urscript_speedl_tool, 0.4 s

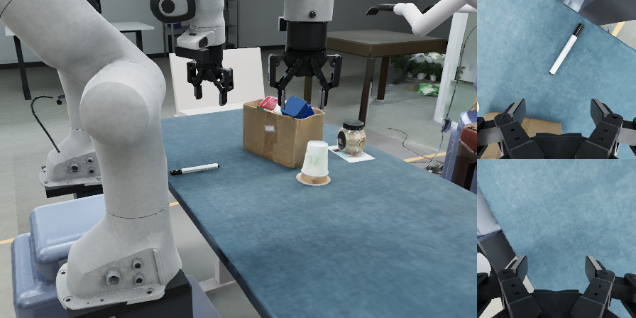R 127 223 830, 0 100 0, 100 0 2, 68. L -75 303 1162, 2 99 12, -82 -5 57, 76. Camera 518, 0 38 92, 100 -1 0

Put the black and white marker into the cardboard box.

speedl(in_tool([0.000, 0.000, 0.000, 0.00, 0.00, 0.00]), a=5) # right
rq_move(50) # right
speedl(in_tool([0.043, 0.023, 0.129, 0.06, 0.11, 0.66]), a=5) # left
rq_move(28) # left
